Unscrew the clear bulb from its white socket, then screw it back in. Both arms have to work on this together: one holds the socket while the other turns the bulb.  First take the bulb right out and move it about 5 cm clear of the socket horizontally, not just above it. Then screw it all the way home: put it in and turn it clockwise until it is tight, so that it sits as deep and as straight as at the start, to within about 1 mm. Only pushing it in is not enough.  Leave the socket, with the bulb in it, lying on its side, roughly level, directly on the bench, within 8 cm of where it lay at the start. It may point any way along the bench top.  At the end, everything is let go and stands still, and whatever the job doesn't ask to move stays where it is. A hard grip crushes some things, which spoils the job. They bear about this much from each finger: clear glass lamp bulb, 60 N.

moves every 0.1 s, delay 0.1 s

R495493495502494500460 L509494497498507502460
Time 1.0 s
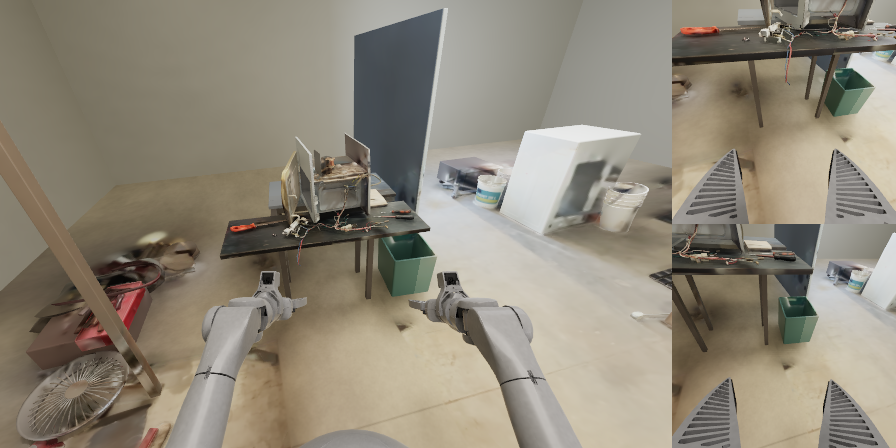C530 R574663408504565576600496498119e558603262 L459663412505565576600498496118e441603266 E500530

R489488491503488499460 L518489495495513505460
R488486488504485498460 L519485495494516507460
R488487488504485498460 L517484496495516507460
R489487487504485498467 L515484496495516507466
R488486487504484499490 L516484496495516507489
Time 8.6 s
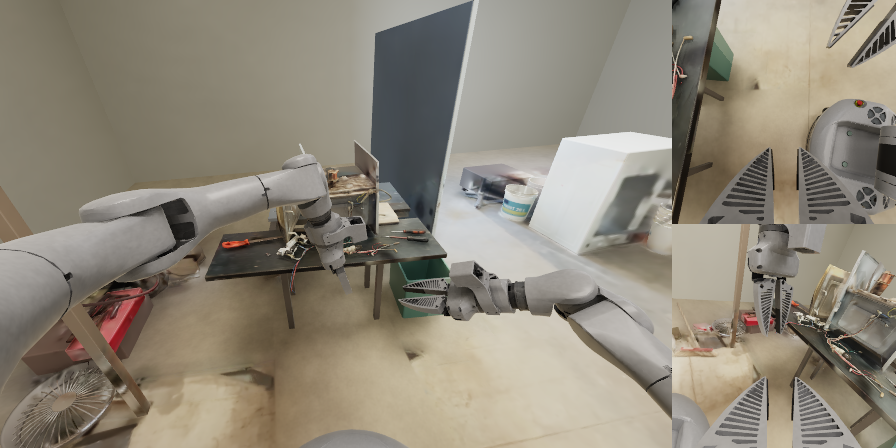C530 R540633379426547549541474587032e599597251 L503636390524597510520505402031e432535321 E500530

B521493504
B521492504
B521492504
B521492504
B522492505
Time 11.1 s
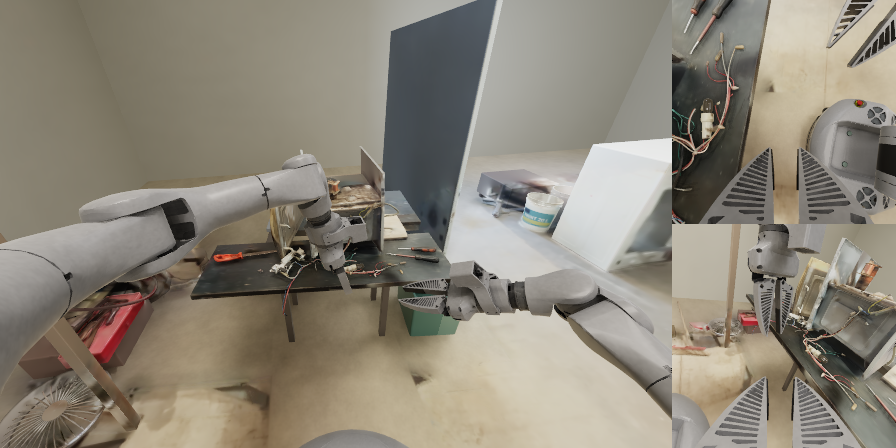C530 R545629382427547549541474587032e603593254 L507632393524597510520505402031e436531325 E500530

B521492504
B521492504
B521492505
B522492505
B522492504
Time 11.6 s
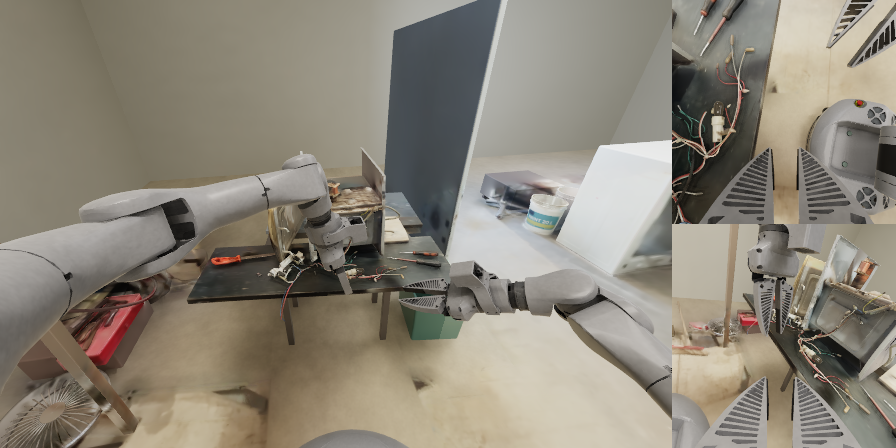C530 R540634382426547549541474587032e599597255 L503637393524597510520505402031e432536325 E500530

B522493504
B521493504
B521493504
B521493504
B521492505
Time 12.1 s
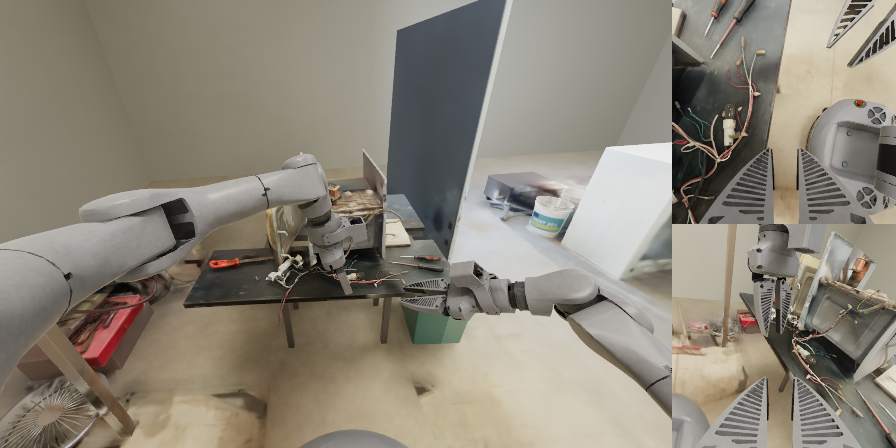C529 R542631384426547548540474588032e602594257 L505634394524597510521505402031e434532326 E500530

B521492505
B521492505
B521492504
B521492504
B521492504
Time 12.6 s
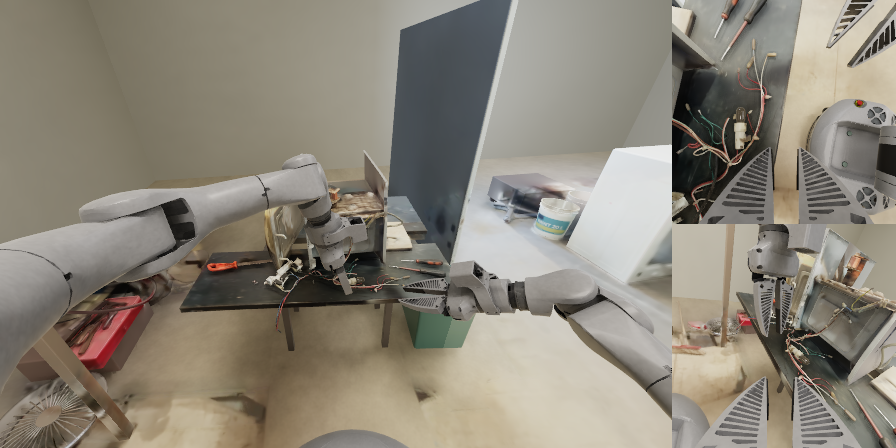C530 R542631382426547549541474587032e601594254 L504634393524597510520505402031e433532324 E500530

B522492504
B522493505
B522493505
B521493504
B521492504
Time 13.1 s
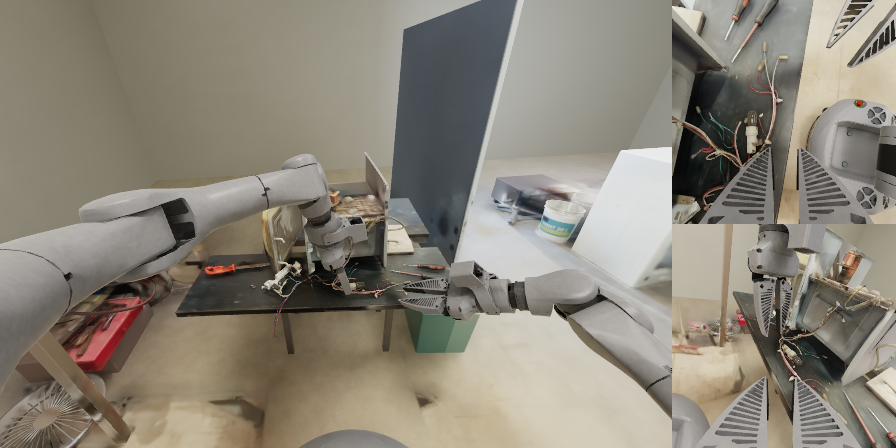C531 R539630383427547549541474587032e597594255 L502633394524597510520505402031e430532326 E500530

B521492504
B521492504
B521492505
B521492505
B517494503
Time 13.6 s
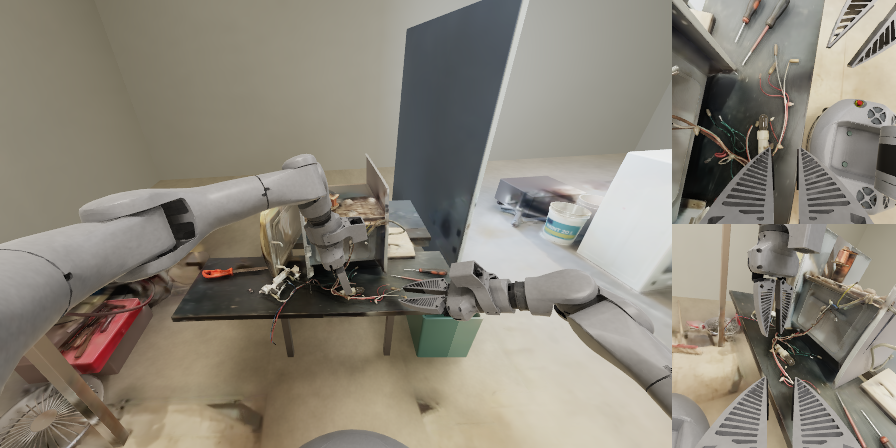C530 R540636382426547549541474587032e599599254 L503639393524597510520505402031e432537324 E500530

B512495502
B507497501
hold
hold
hold
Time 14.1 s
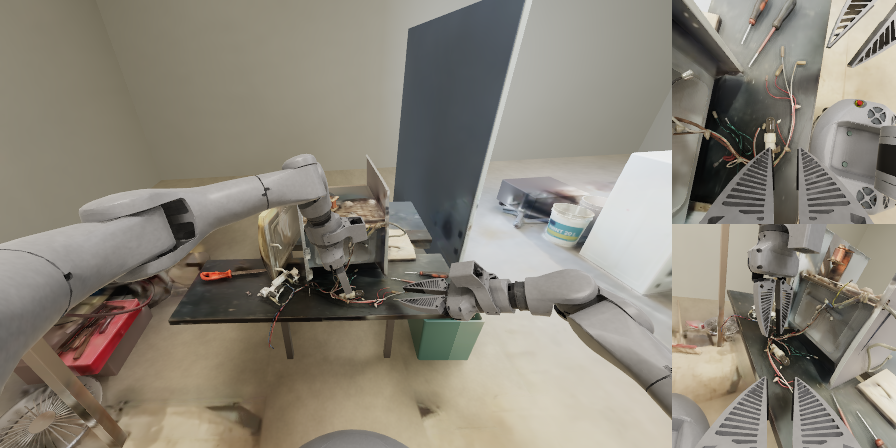C530 R543634383426547548541474588032e602597255 L506637394524597510520505402031e436536325 E500530

hold
L502508508
L505517515
L506521517500499500500
L506520514
L505516510
L504514505
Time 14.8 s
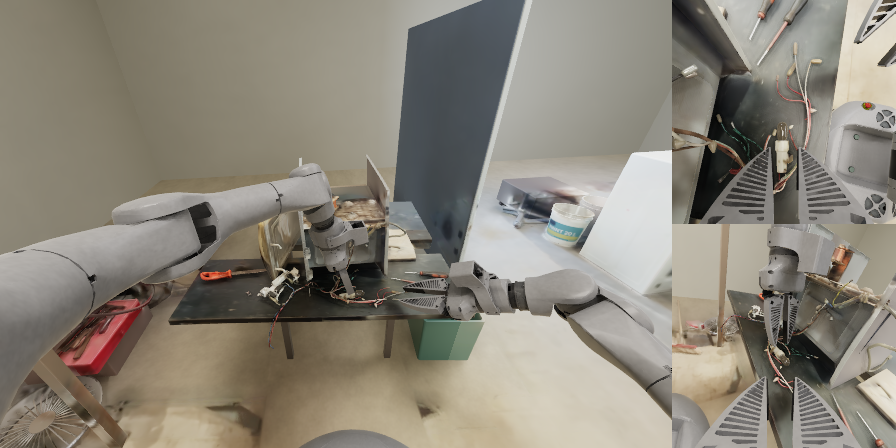C530 R543634383426547548541474588032e602597255 L508644400524596510522505402031e444537326 E500530

L504513502e514500501
L503513501e512500501
L503506503
L502505501
L501505499
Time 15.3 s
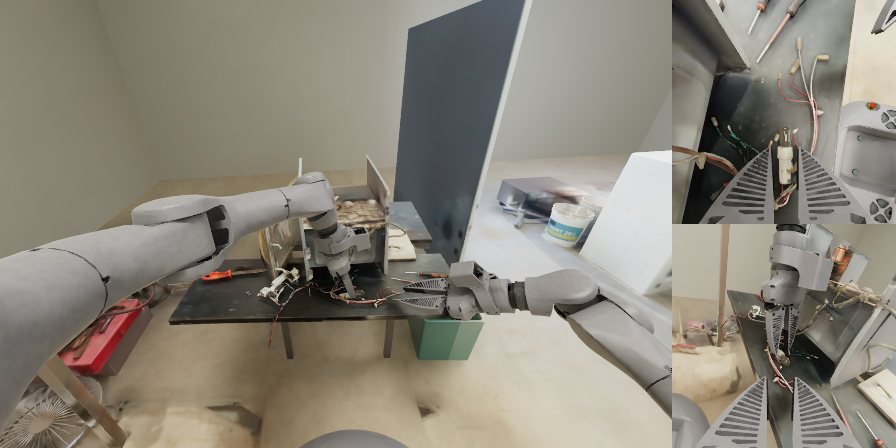C530 R543634383426547548541474588032e602597255 L509649402524596511521505402031e449538327 E500530

L501506499
L502507500
L502507499
L501506499
L500504499
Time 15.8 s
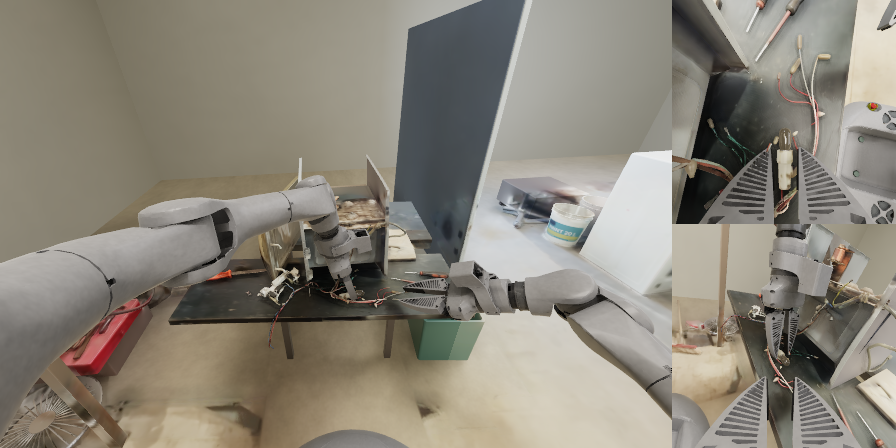C530 R543634383426547548541474588032e602597255 L510651402524596510521505402031e450539326 E500530

L500503500
L500502500
L499502499
L499502499
L499502499
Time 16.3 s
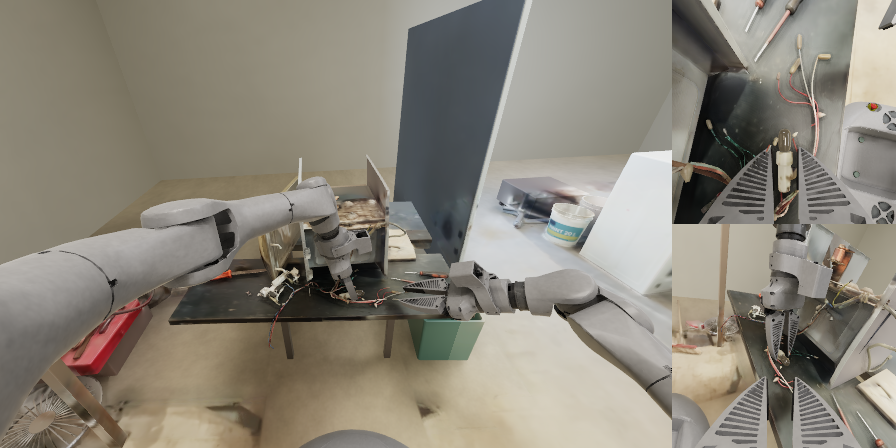C530 R543634383426547548541474588032e602597255 L511652402525596510521505402031e451539326 E500530

L498501500
hold
hold
L499500500500500501468
L499500500500500501468
L501499500500500500482
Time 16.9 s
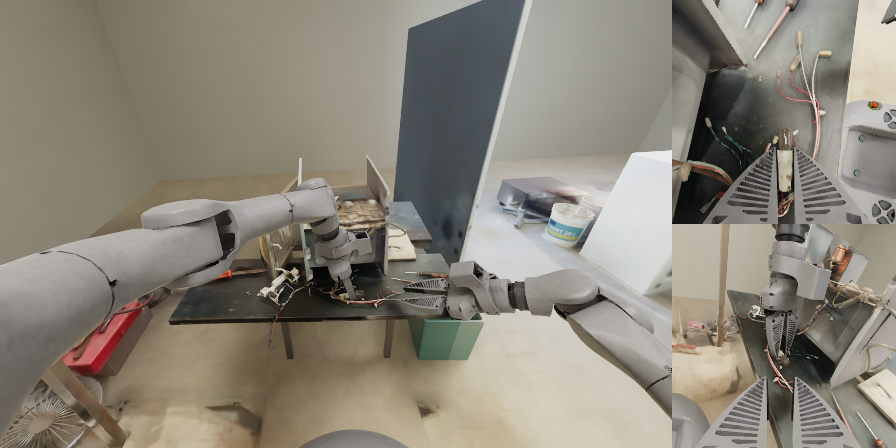C530 R543634383426547548541474588032e602597255 L510653402524597510521505402019e451539326 E500530

L501499499500500500482
L501499499500500500482
R496499503501499501500 L500484500502501499490
R493499507501499502500 L499469502504503498490
R493499507 L499469504504502497490
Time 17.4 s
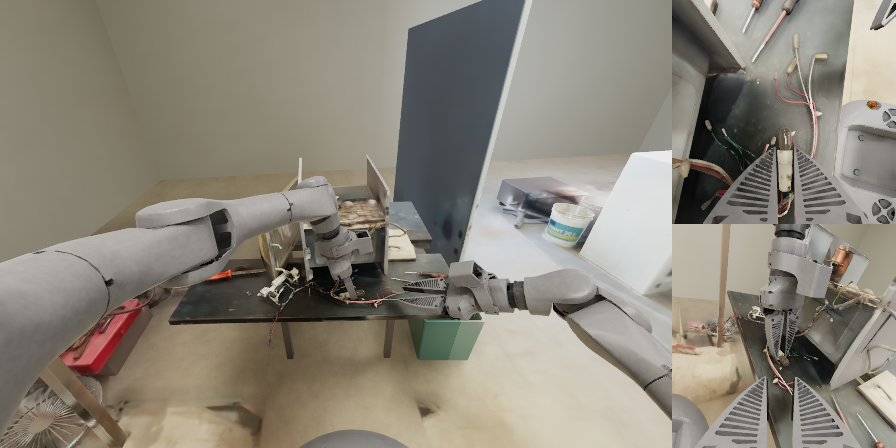C530 R542634383426546548540473588032e602598256 L510649401524596511519507402019e448539326 E500530

R492498508502500502500 L498482505508505496490
R490499509502500503500 L499491505513508494490
R489500510502500503500 L498496503514510493490
R489499511502501503500 L496498502514510493490
R489498512502501503500 L496497503514510493490
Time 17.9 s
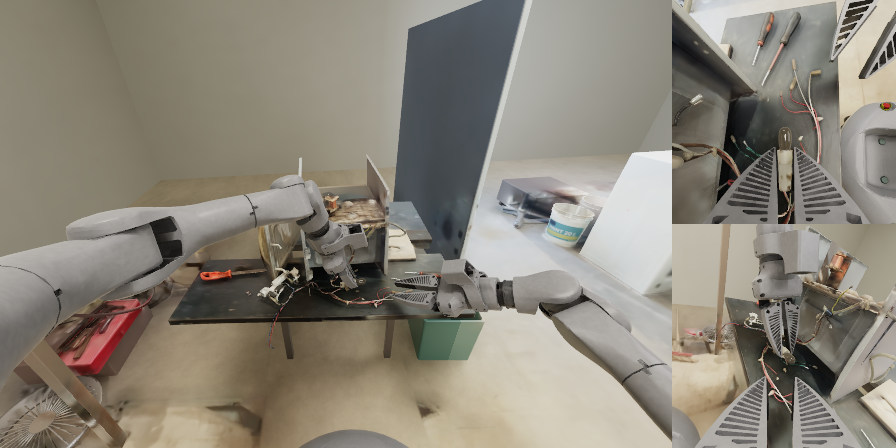C530 R538633388423541549541473587032e598599260 L511642404536590525508523403019e429541322 E500530

R489499511502500503500 L497497502514511493490
R489498511503500503500 L497496503514511493490
R489498511503500503500 L498496503514510493490
R489499511502500503500 L498496503514510493490
R489499512502500503500 L498496502514511493490
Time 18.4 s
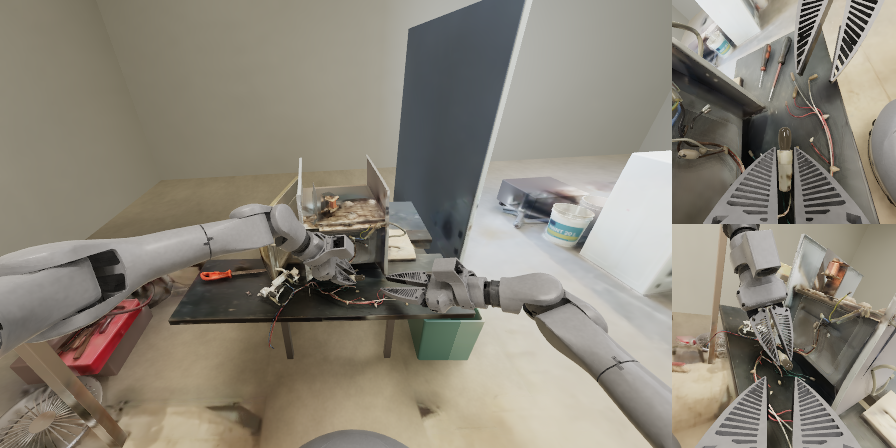C530 R532633393421535550543472586032e594600264 L510640406552577537495546412019e413547313 E500530

R489498512502500503500 L498495502514511492490
R489498511502500503500 L498495503514510492490
R489498511502500502500 L498495503514510493490
R488499511502500502500 L499495503514510493490
R488498512502501503500 L499495503514510493490
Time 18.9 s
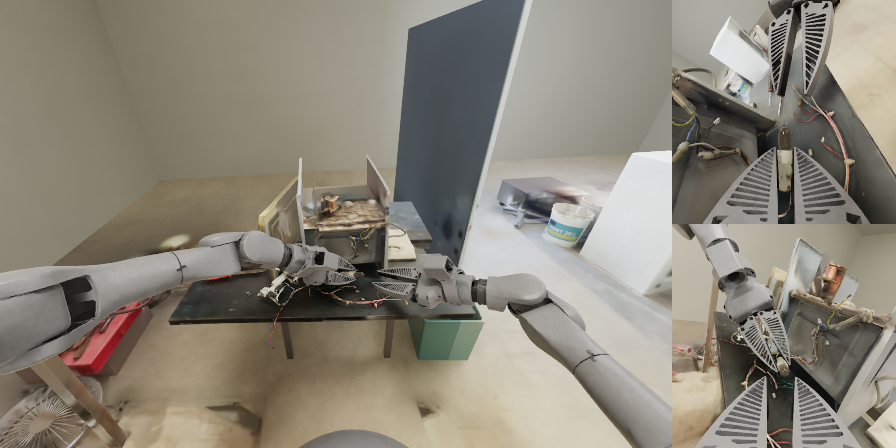C530 R527632398419530551544472585032e589600269 L510638408569558543487568428019e408552308 E500530

R489498511502501503500 L501495501514511493490
R485502511 L503497499508507495490
R483504511 L504499497502502498490
R484503510 L504499498
R491501507
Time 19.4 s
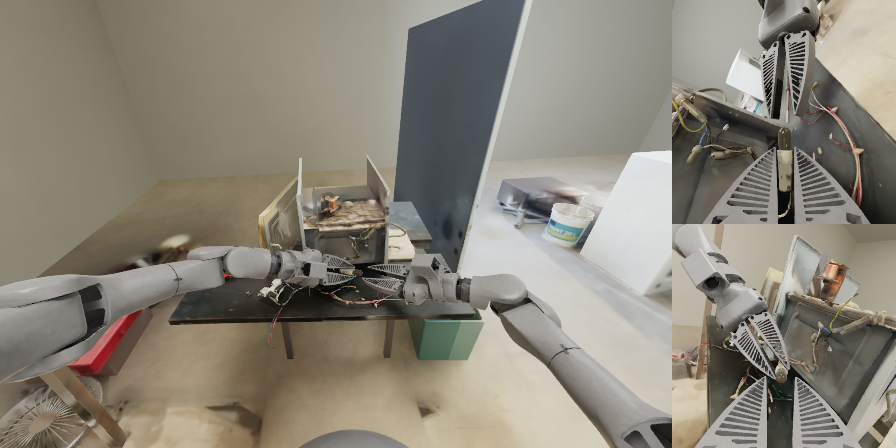C530 R520633403419526552545471585032e583600273 L510636409578547543486579440019e411555309 E500530

R493502506
R493503505
R492502505
R493501504
R495502503
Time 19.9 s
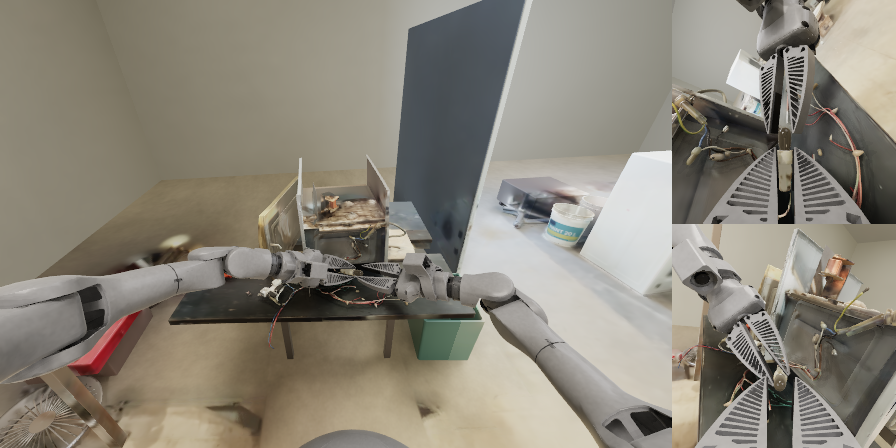C530 R517634406419526552545471584032e581599276 L510636409578546543486579440019e411556309 E500530

R497502502
R496502502
R495502503
R495502503
R497501502
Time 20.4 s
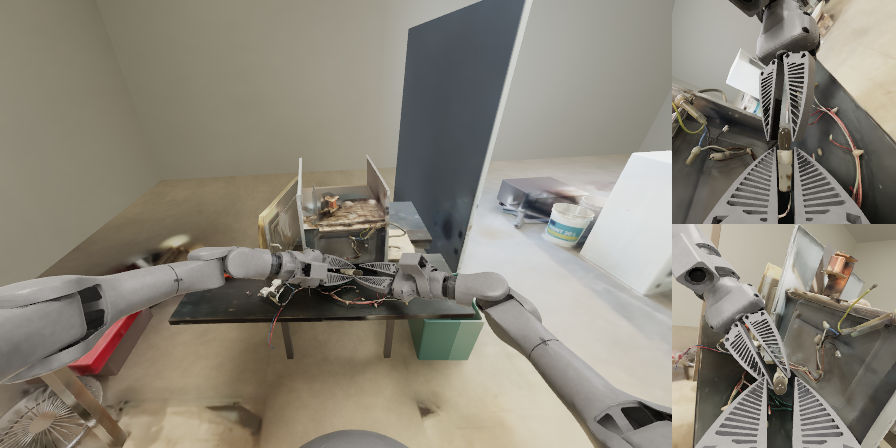C530 R515634407419526552545471584032e579599278 L510636409578546543486579440019e411556309 E500530

hold
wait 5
R501500500500500500494
R502501499500500500494
R501501499500500500488
R501500499500500500488
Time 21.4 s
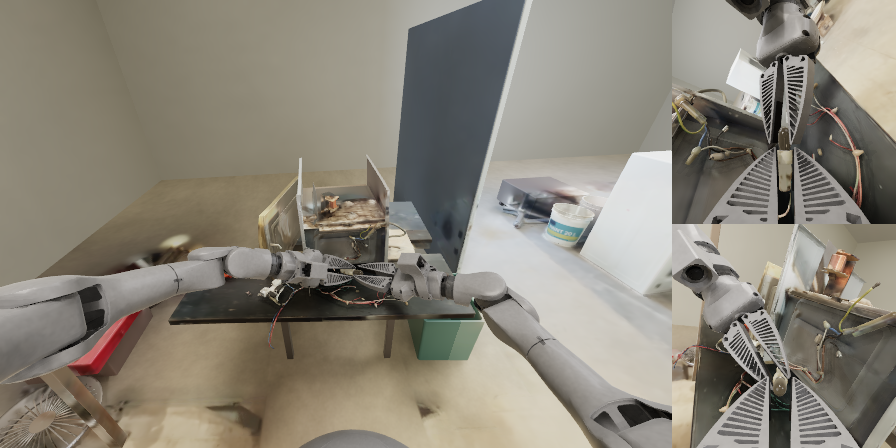C530 R514635408419526552545471584024e579599278 L510636409578546543486579440019e411556309 E500530

R501501499514496491488
R501500499528491482491
R502499499539487476491
R503498500544485473495
R503498500545485472495 L501498500
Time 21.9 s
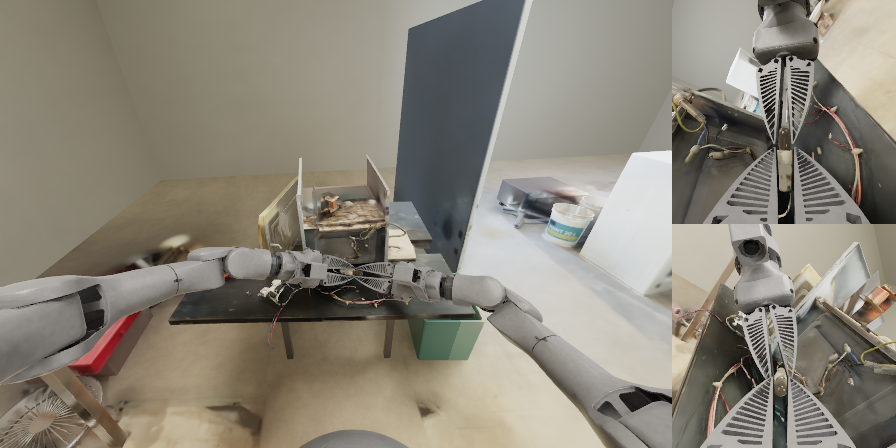C530 R514635408420527553520429567015e582597281 L510637409577547543486579440019e411556309 E500530

R504497501540487475495 L501498500
R504497500526491484504 L501498500
R505497500529490482500 L501498500
R504498501540487475500
R504497501547485471500
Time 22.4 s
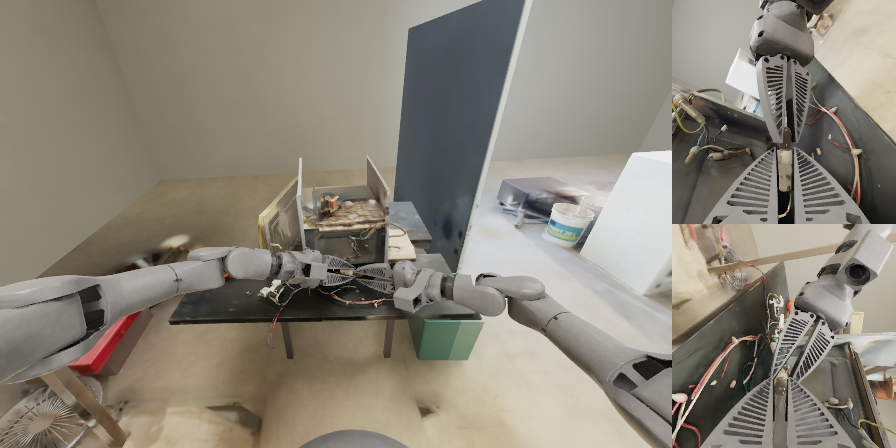C530 R514635407419527553476404512015e589592285 L510637409577547543486579440019e411556309 E500530

R504497501548485470500
R507495500528492483500
R509494499508499496500
R513496494
R517493491
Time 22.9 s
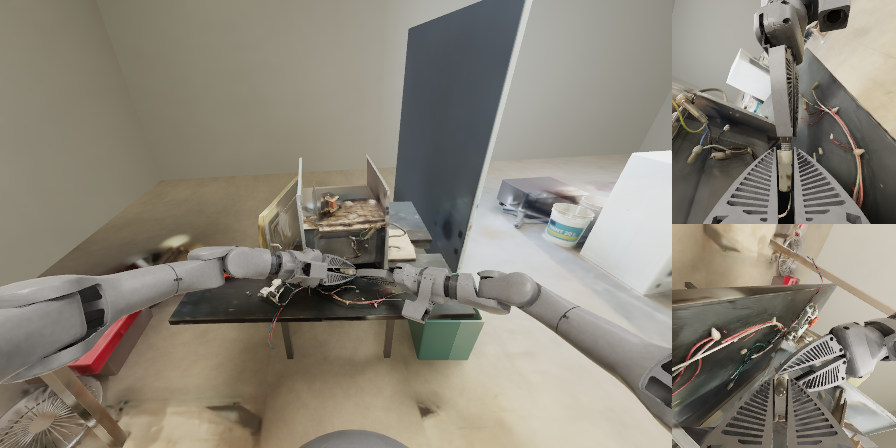C530 R516634406420528553449423462015e598590281 L510636409577546543486579440019e411556309 E500530

R521493489
R521494488
R518495489
R512496492
R510496493
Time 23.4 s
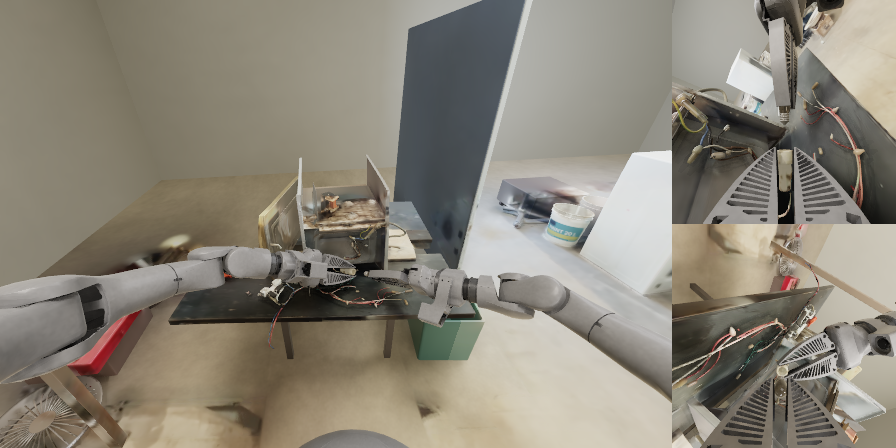C530 R524631401420528553448423463015e605589276 L510636409577546543486579440019e411556309 E500530

R509495494
R508495495
R507496496
R506496497
R505496497
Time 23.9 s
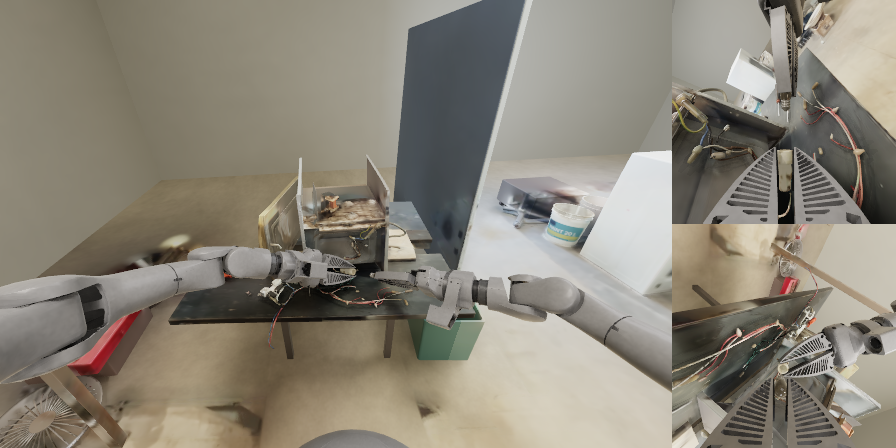C530 R528630398420528553448423463015e608588273 L510636409577546543486579440019e411556309 E500530

R504495497
R504495497
R504496497
R502497498
R501497499
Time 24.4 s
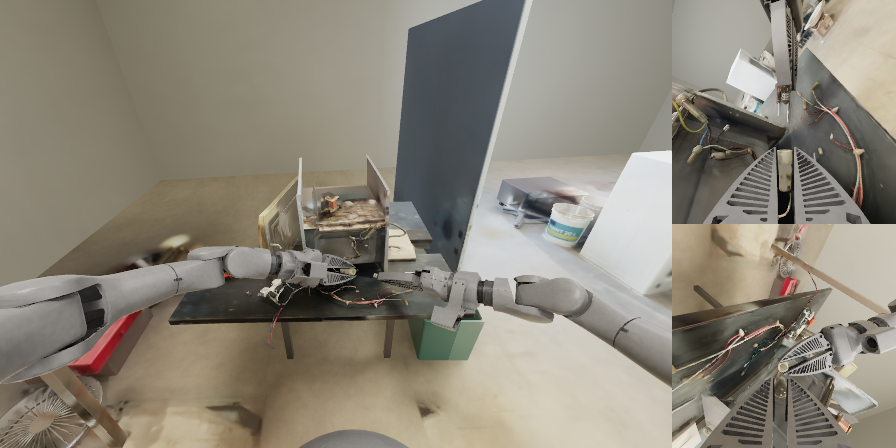C530 R530630397420528553448423463015e609587272 L510636409577546543486579440019e411556309 E500530

R500496500
R500496501
R500496501
R500496501
R500497500
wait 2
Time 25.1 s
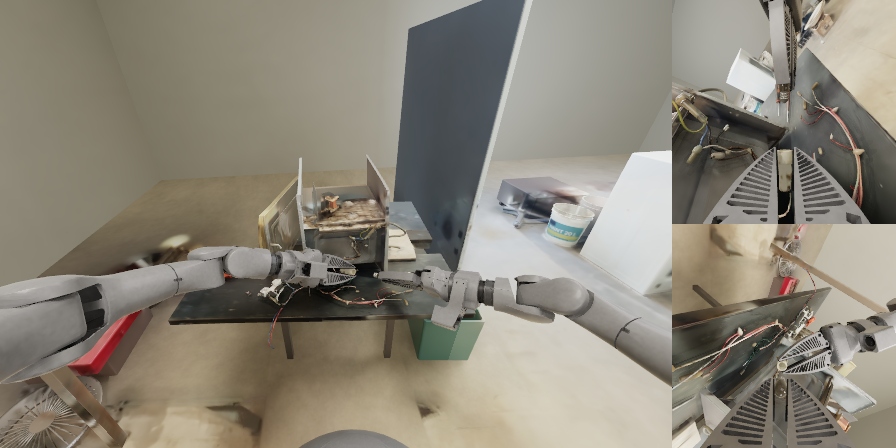C530 R530629397420527554449423463015e609587272 L510636409577546543486579440019e411556309 E500530

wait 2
R490503506
R479506512
R475508515
R478505515
R485504511
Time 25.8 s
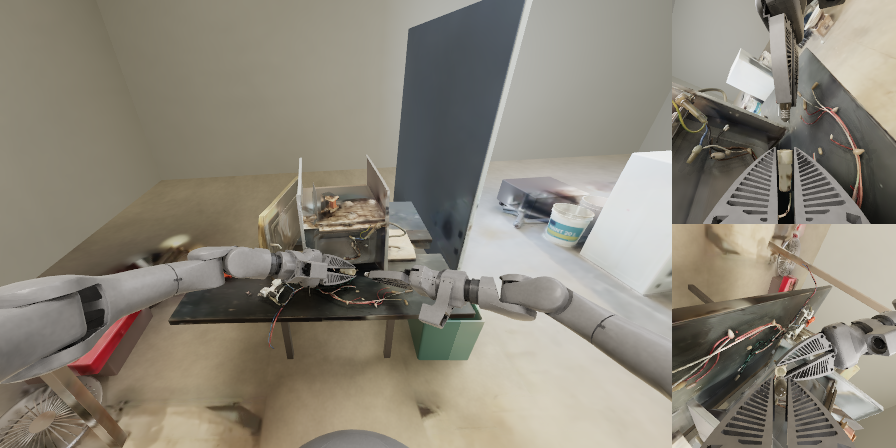C530 R523631401420527553449422463015e604589276 L510636409577546543486579440019e411556309 E500530

R488503509
R490504508
R492504506
R494504505
R495504505
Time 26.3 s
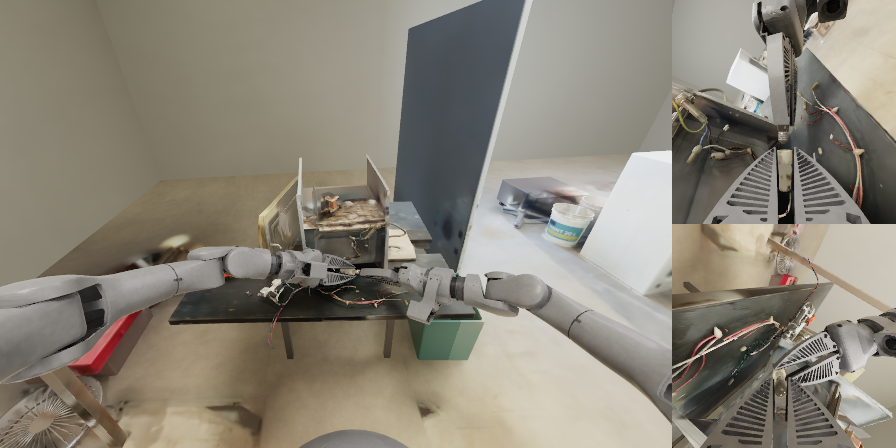C530 R518632404420527553449422463015e600590279 L510636409577546543486579440019e411556309 E500530

R496502504
R497502503
R497503503
R497504503
R496503503
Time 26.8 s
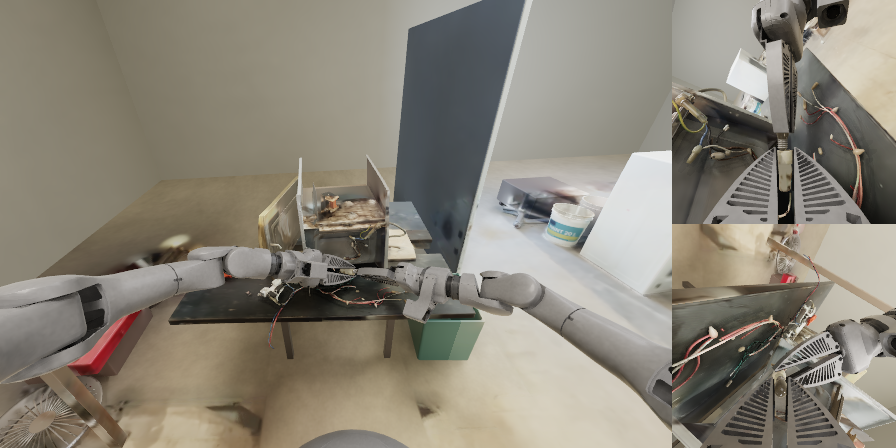C530 R516633406420527553449422463015e598590281 L510636409577546543486579440019e411556309 E500530

R496503503
R496504503
R498503503
R498501502
hold
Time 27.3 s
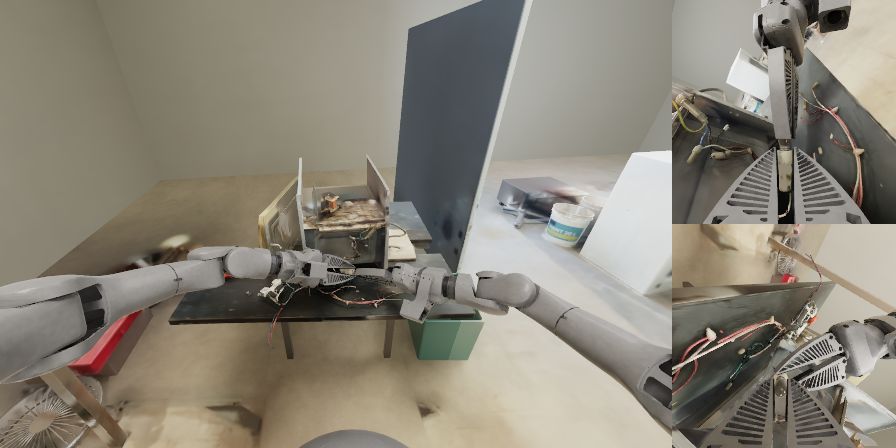C530 R515634407420527553449422463015e596590282 L510636409577546543486579440019e411556309 E500530

hold
R499500502494502503500
R498500502487504507500
R498500501480506512500
R499501501476508515500
R498501500474508516500
